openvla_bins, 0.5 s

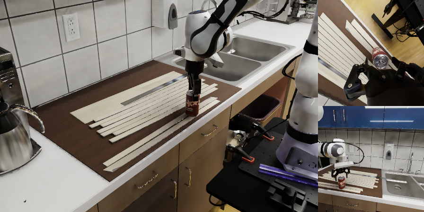R 142 -42 1275, 1 86 50, 10 50 -86, 86. Camera 881, 0 -87 -50

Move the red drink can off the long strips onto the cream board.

128 137 133 128 128 128 253
